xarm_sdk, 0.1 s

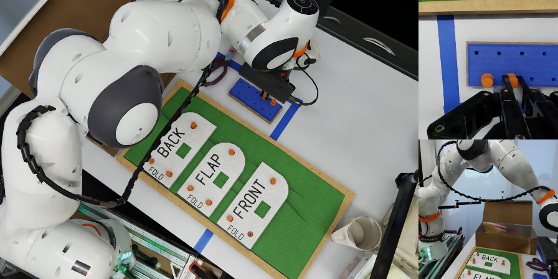R 568 -207 50, -20 4 -98, 19 98 0, 12. Camera 142 -297 1051, 22 17 -96, 45 -89 -5
arm.set_servo_cartesian([568.0, -206.6, 50.4, 179.9, -12.0, 169.0])
arm.set_gripper_position(113)

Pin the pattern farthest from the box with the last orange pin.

arm.set_servo_cartesian([552.9, -209.7, 86.1, 179.9, -12.0, 168.9])
arm.set_gripper_position(1)
